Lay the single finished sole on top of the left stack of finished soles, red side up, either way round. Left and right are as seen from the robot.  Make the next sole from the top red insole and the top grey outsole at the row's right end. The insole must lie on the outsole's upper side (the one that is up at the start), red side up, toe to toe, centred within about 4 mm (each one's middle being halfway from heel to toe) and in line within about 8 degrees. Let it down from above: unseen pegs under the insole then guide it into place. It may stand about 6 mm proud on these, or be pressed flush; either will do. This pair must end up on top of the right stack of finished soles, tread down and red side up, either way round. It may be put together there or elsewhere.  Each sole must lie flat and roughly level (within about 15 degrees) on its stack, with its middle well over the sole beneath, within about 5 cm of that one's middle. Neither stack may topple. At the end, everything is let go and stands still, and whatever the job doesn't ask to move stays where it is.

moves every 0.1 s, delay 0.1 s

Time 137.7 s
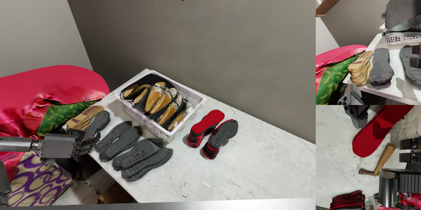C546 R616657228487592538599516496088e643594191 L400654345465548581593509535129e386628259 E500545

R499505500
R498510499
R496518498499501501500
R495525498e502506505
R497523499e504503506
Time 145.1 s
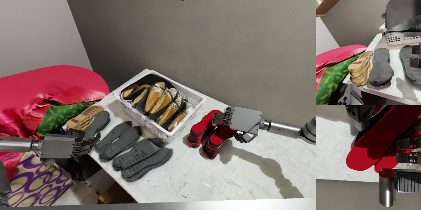C546 R584652355509594532562520424073e643614259 L400654345465548581593509535129e386628259 E500545

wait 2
R500495500500500499508
R500490500500500500508
R501480499500500500505
R501472497
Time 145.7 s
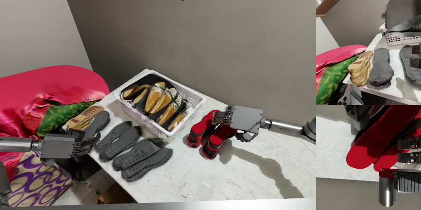C546 R584649355509595531562519424079e645612259 L400654345465548581593509535129e386628259 E500545

R501467487499499496506
R501465477498498494505
R502470478499498495506
R502475480498498495505
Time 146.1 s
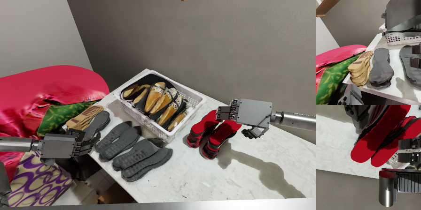C546 R584633347513595529564514425085e654604257 L400654345465548581593509535129e386628259 E500545

R502483486498499496500
R502489492
R501496496
hold
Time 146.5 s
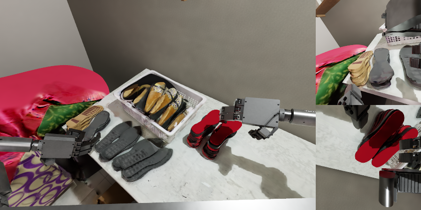C546 R585628344517595527565510425086e659598255 L400654345465548581593509535129e386628259 E500545

hold
hold
hold
hold
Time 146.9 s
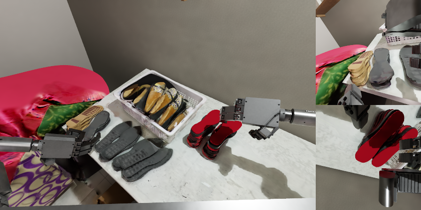C546 R585628343517595527565510425086e659598255 L400654345465548581593509535129e386628259 E500545

hold
hold
hold
hold
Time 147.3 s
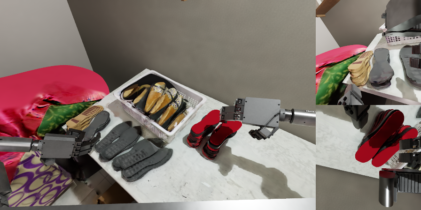C546 R585628343517595527565510425086e659598255 L400654345465548581593509535129e386628259 E500545

hold
hold
hold
hold
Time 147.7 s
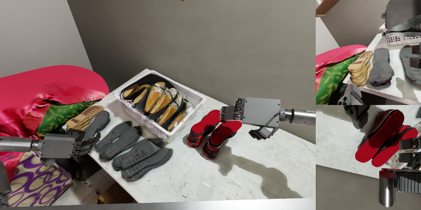C546 R585628343517595528565510425086e659598255 L400654345465548581593509535129e386628259 E500545

done
